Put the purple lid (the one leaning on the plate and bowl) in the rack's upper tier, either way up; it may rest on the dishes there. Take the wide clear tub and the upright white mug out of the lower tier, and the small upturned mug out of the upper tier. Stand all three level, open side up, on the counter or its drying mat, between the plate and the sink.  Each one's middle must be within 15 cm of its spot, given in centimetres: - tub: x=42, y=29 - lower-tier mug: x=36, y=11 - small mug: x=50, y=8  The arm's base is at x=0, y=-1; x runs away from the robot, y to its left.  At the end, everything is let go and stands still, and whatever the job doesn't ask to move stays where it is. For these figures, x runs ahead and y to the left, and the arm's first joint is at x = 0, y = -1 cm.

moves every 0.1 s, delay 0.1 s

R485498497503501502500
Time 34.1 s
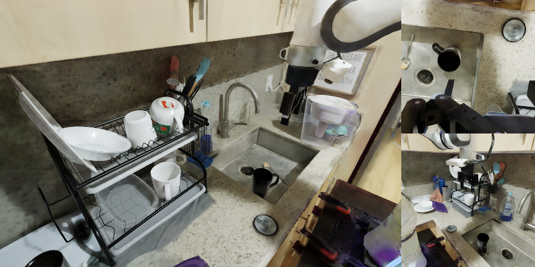C531 R572574391501600502434502425088e662492312

R471497493505503503500
R458496490507504504500
R451495488508505505500
R448494488508506506500
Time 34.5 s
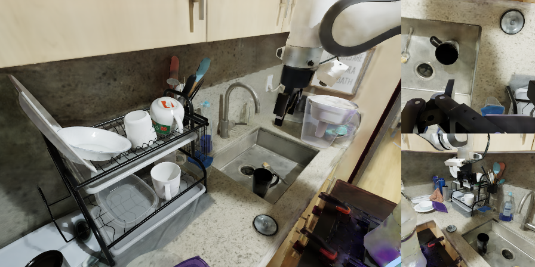C531 R565574389499600507433505426088e661492312

R448493490508506506500
R448492491508507506500
R447492491508507506500
R448492492508506506500
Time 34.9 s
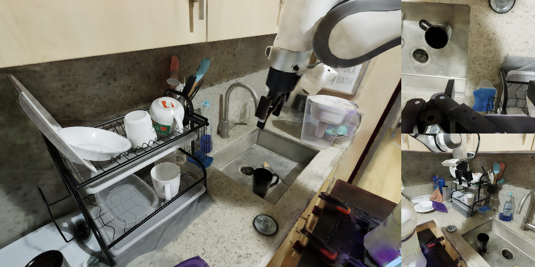C531 R551573385494599516429507430088e657491313

R448492494509506506500
R448491495510506505500
R449491496510507505500
R448491496509507505500
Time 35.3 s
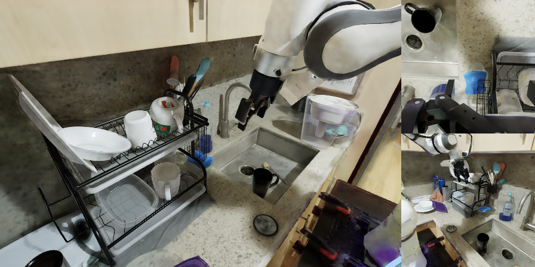C531 R537571381489596525426509434088e652490314

R447491497509507506500
R447492497509506506500
R447492497509506506500
R446492496509506506500
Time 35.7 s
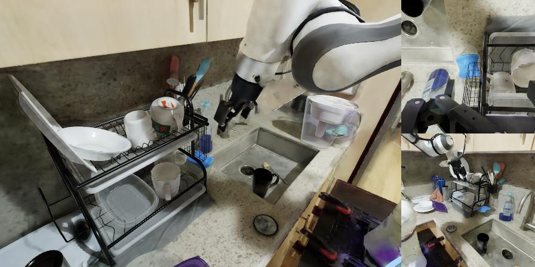C531 R523570378486593535422511439088e644489317

R446491496509506506500
R445491495509506506500
R444491495508506506500
R444492495508507506500
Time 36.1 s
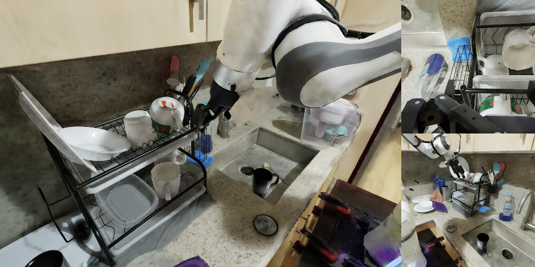C531 R509568375483588545418513444088e636489321

R445492495508507506500
R446492495508507506500
R446492495507507506500
R446491495507507506500
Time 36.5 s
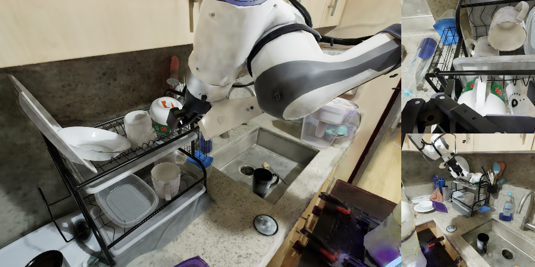C531 R494566372479581555415513449088e625490328

R445492494507508505500
R445493493507507505500
R443494494508508506500
R443495496509508507500
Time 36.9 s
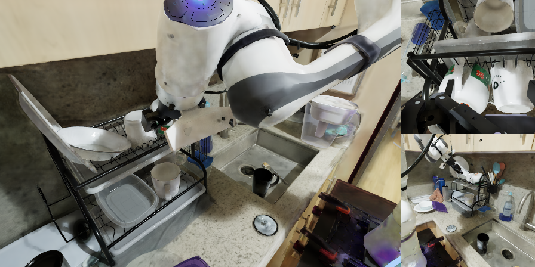C531 R481564370478574563412513454088e613493337

R445496498509509507500
R450499506510510508500
R457500512511510508500
R465501516511509508500
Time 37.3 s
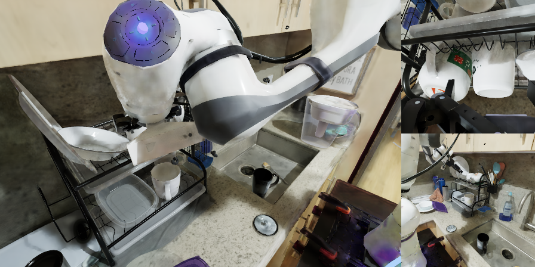C531 R467563369477565572408511461088e599501342

R475499513508507506500
R482498513507507505500
R487495513507506505500
R489494513507506505500
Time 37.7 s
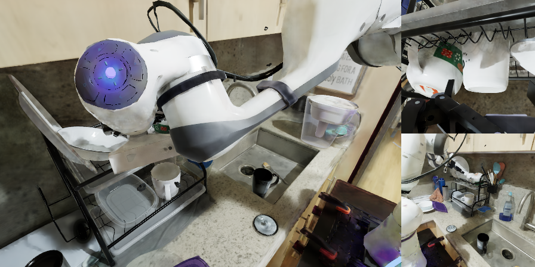C531 R460565373478558579406509467088e591507343

R491495512507505505500
R492496511507505504500
R492497511506505504500
R492497511506505504500
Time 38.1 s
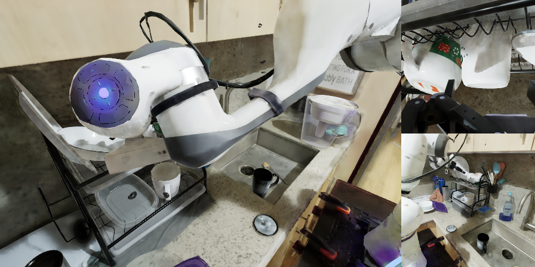C531 R458565376479552583405507471088e588509342

R493496509505504503500
R495496506504503502500
R497495504503503502500
R498494502502502501500
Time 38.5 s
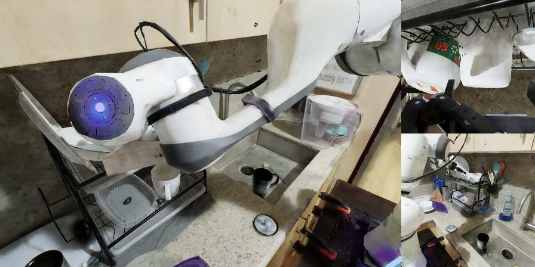C531 R457566378479549585404506473088e587510342

R498494502502502501500
R498494502
R498496502
R498498501
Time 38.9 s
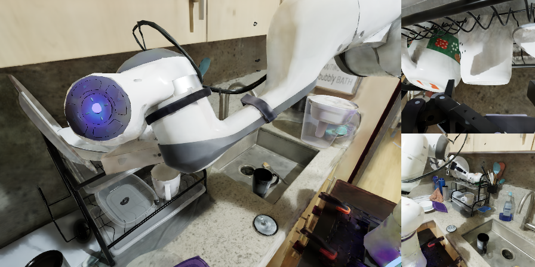C531 R456564378480548586404506474088e586511342

hold
hold
hold
hold
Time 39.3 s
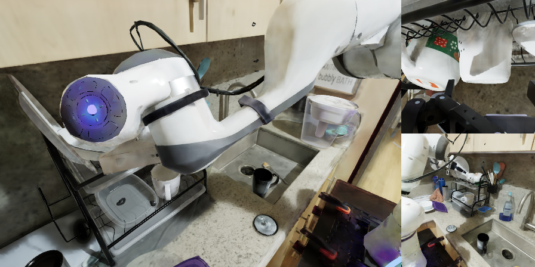C531 R456564378481547586403506475088e585512342

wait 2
R498506512
R496512522
R494516528
R492515522
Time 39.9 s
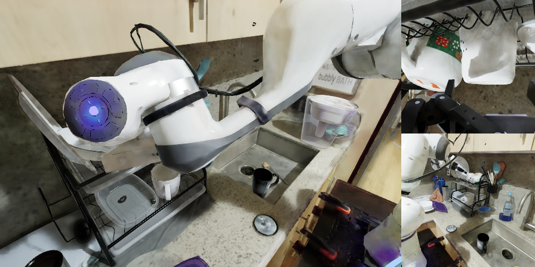C531 R456565380482547587403506476088e585512342

R491514519
R491511515498498501500
R491509514498498501500
R492509512498498501500
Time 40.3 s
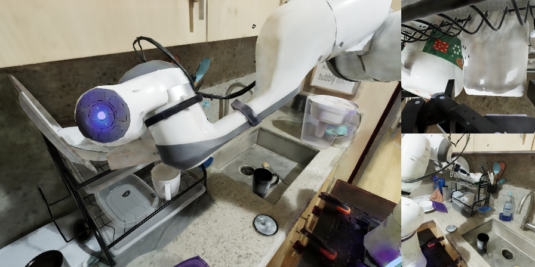C531 R455569388483546587403507477088e584514344

R492508511498497501500
R492508510498497501500
R493507510498497501500
R493507510498498501500
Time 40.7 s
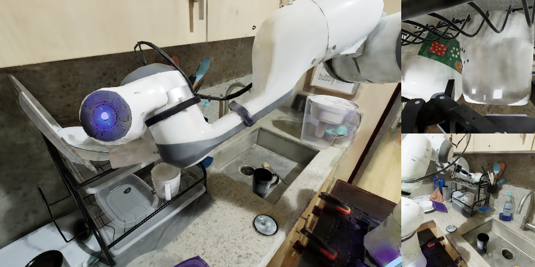C531 R455571391483546587403507477088e583515345

R493506509498498501500
R494505507498498501500
R494504505498497501500
R495503503498497500500
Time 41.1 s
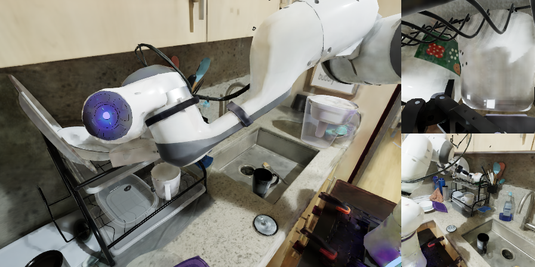C531 R454572393483546587403506478088e582516346

R495503502498497500500
R496503501498497500500
R496502501498497500500
R497502502
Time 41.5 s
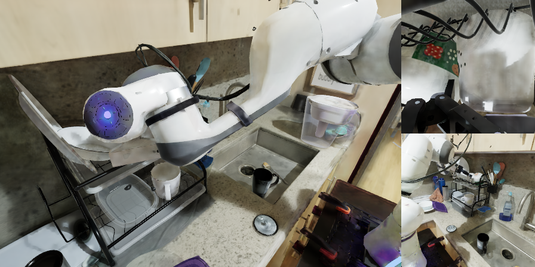C531 R454572393482547587403506477088e582516346

R499502501
hold
R501501498
R501501498
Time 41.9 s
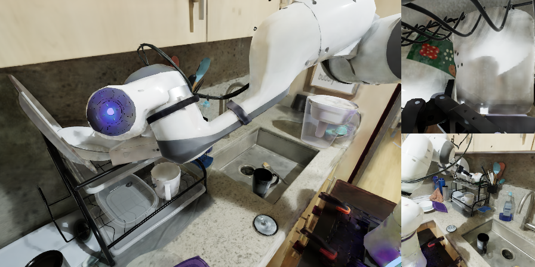C531 R452573394481548586403505475088e583516347

R502501498
R502501499
R502501499
R502501500
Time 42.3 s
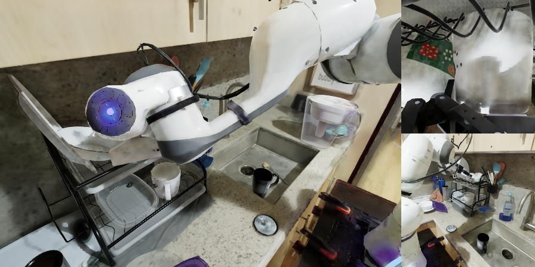C531 R452573394480548586403506475088e583516347

R502500500
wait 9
R502499500500501500460
R502499500500501500460
R501499500501501500460
R501499500501501500460
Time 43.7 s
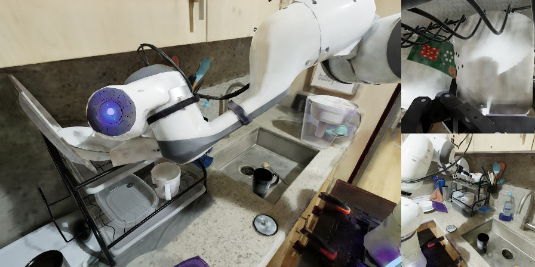C531 R452573394480548585403506475080e583516347

R501499500501501500460
R501499500501501500460
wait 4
R500485500
R498471499
R501456496505500506490
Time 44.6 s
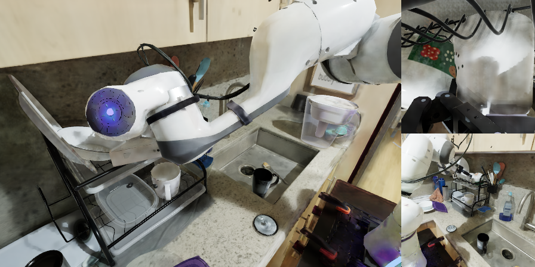C531 R453573393481548586403506475080e583516347

R502446494509499511490
R511445484511498513490
R520449476512498513490
R529461469510498509490
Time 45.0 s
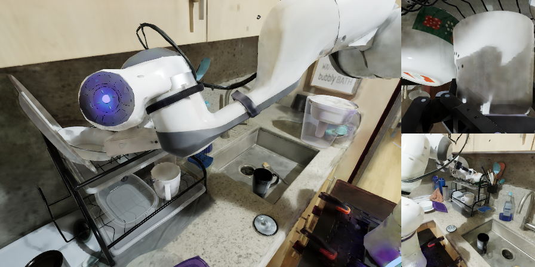C531 R454560390478542588403500476080e586512344

R534470467507498506490
R535476468505498503490
R538482470502497499490
R541487471500496496490
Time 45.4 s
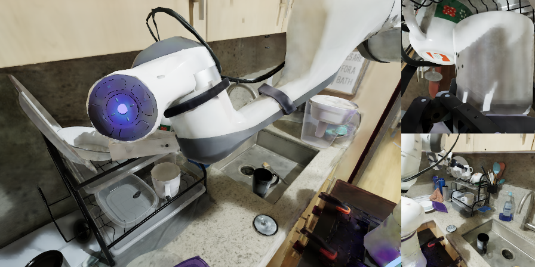C531 R462552380476535591403498475080e594504339

R543490471500495494490
R533491480500495495490
R534493481500494492490
R535495481500492490490
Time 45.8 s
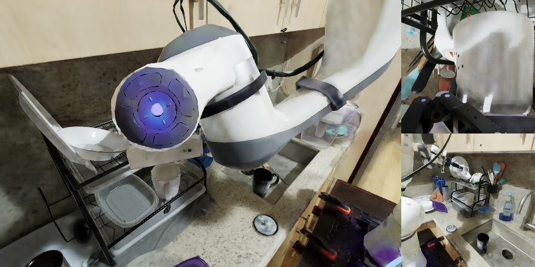C531 R473551371477537590404503474080e603498334

R538497478499491488490
R530496481499491491490
R531501485498490489490
R532508488498489486490
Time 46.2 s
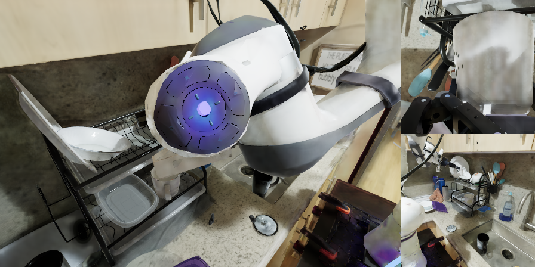C531 R483552366478540589405512471080e611494331

R530511491498489486490
R528518496497488484490
R527524501497487482490
R520521504497488485490
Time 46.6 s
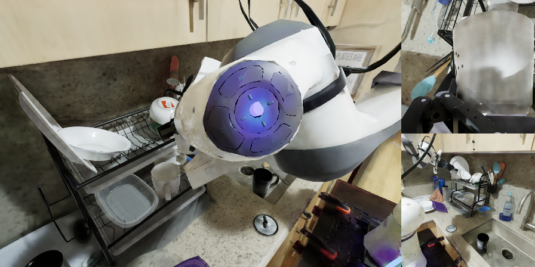C531 R494558363479547586411527464080e620491328

R516524509497488485490
R514527512497487484490
R510525511497488485490
R510528512496488485490
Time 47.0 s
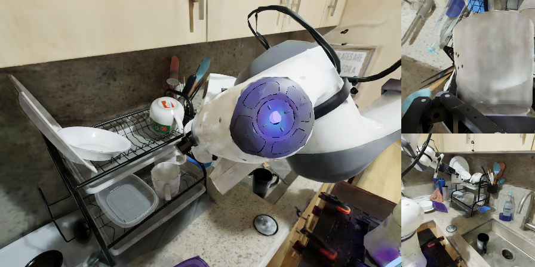C531 R501568366481553583420541456080e624490327

R510530512496488483490
R507525510496488486490
R508527511496488485490
R508529512496487484490
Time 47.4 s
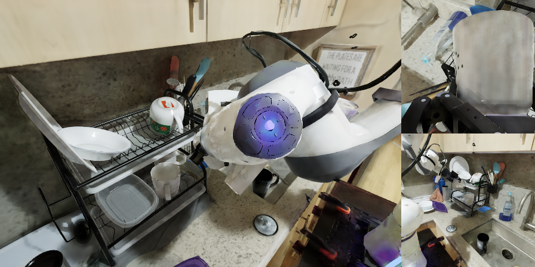C531 R506578370485558580432553449080e625490328

R506525510496489486490
R506528511496488484490
R505531511495488483490
R501528509495489485490
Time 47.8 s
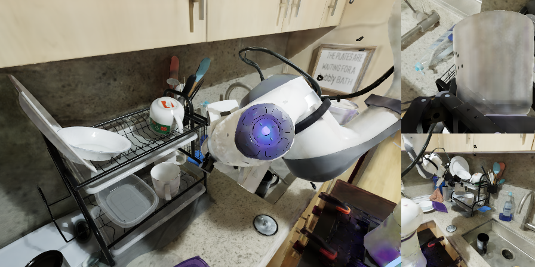C531 R511586374489562578444561444080e625490329

R501532510495489485490
R502535511494488483490
R500531509495489486490
R501533510494489485490
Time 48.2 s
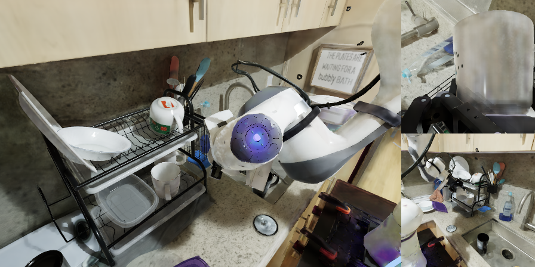C531 R517597378495566575463569437080e621490331

R502535511494488483490
R500531510495489486490
R500534511494489485490
R501536512494488484490
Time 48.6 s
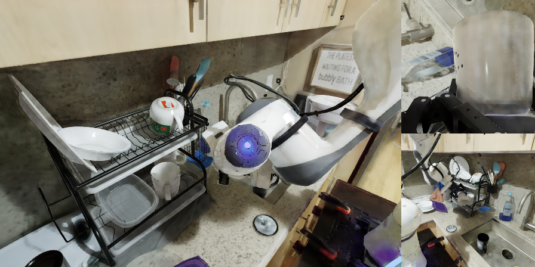C531 R522607382502569572480571433080e617492335

R499532511495489486490
R499535513495489486490
R500537514495488485490
R497533514496488486490
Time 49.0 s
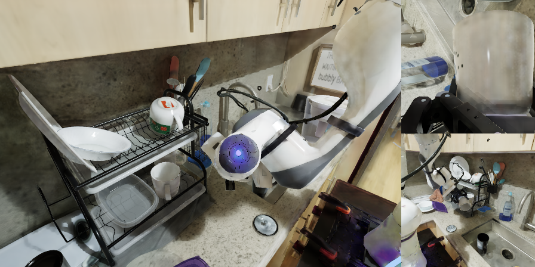C531 R527617385510571570497570429080e612494339

R498536516496488486490
R498538517496488485490
R496535516496489486490
R494538517496489486490
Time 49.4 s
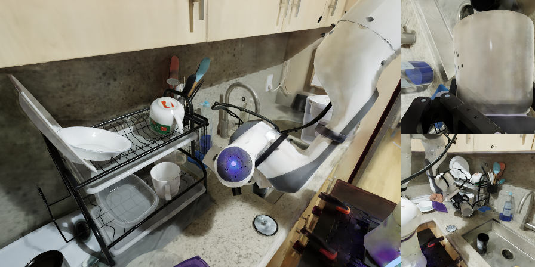C531 R532628389516571568515567427080e606497343

R491540517496489486490
R490541518497490486490
R487530514498492490490
R483528511498493492490
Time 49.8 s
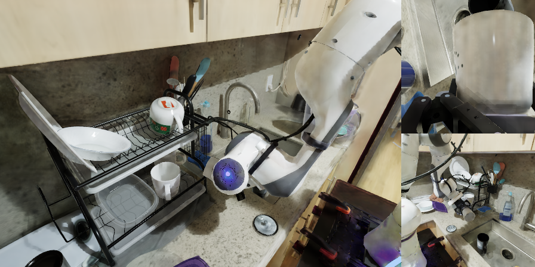C531 R536639393522571567530560426080e600502348

R480524509499493494490
R479522509499494494490
R479520508499494495490
R479518507499495496490
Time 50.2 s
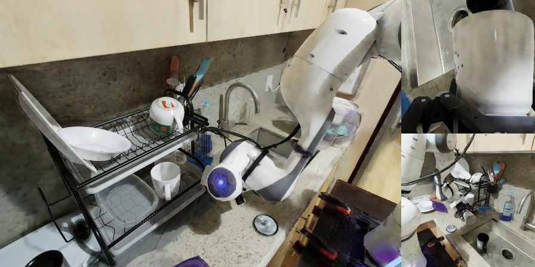C531 R536646395526570567538556426080e594507352

R480515507500495497490
R481513506500495498490
R481511505500495498490
R482511505500495498490
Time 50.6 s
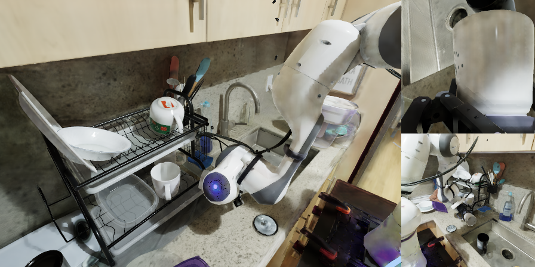C531 R535651396528570566542554426080e590511354

R482510505500496498490
R482508505500496499490
R483505504500496500490
R483503504501497501490
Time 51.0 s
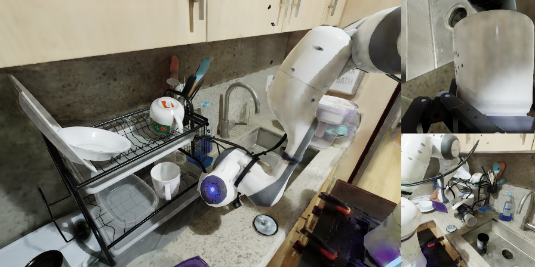C531 R534653396529569566544552427080e589513355

R484501503501497501490
R484501503501497501490
R485501503501497501490
R487501502
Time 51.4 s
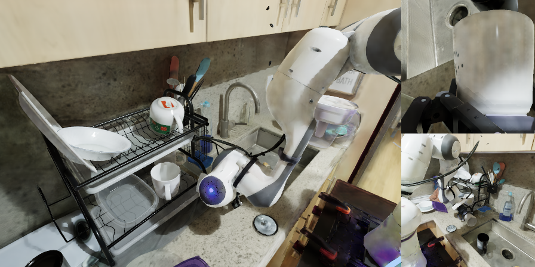C531 R533653397528569567544552427080e588514355

R492502502
R496501501
hold
hold
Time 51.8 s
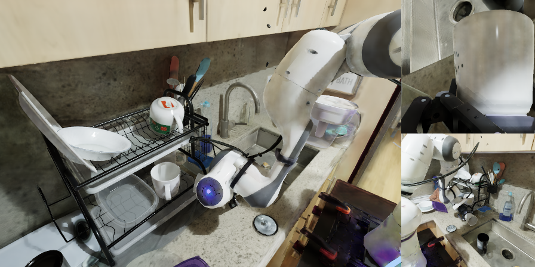C531 R530654397527569568545553428080e587515355

hold
hold
R501499500500500500514
R501499500500500500508
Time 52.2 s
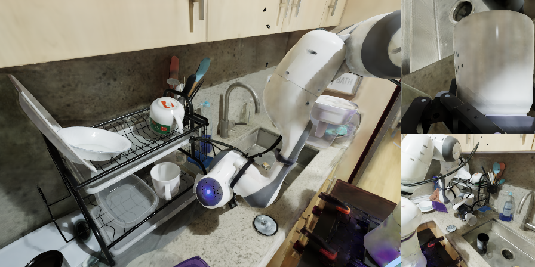C531 R530654397527569568546553428080e587515355

R501499499500500500508
hold
hold
hold
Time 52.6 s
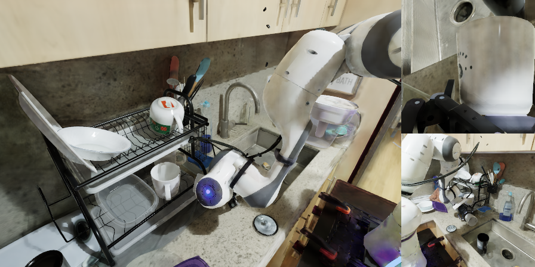C531 R530654398527568568546553429088e587515355

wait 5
R501499498493498505500
R500498498487495509500
R501495498482493512500
R504492501481493513500
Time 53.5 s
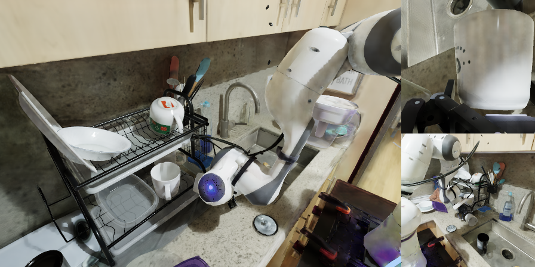C531 R529655396523572565545551427088e588514356

R506490500480493514500
R506491498480492514500
R505493495480492514500
R505494494480492514500
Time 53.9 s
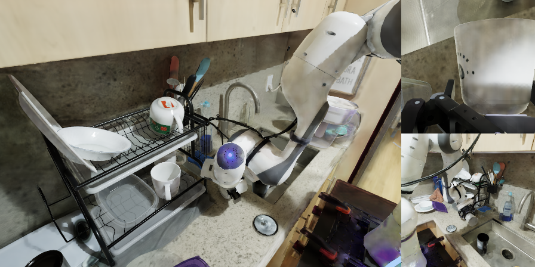C531 R528653397506587548544541420088e599507359

R504497494480492514500
R503499494480493514500
R503502494480493514500
R501504494479494514500
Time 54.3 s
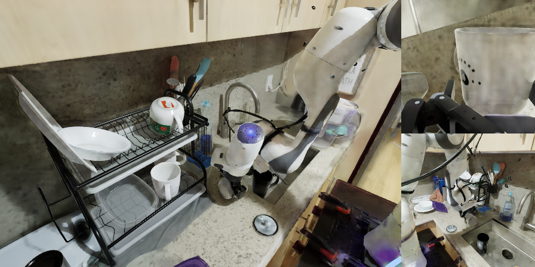C531 R528652396489595531546532417088e606504363

R500505493479494514500
R498508493479494514500
R497511493478494515500
R495512493477493516500
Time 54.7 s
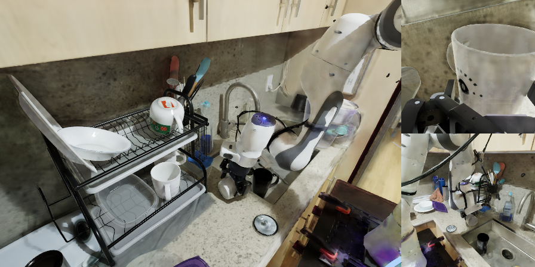C531 R529652395477596514549523416088e611505370

R493509495483496513500
R490506497488498510500
R489503496493500507500
R487499495495501504500
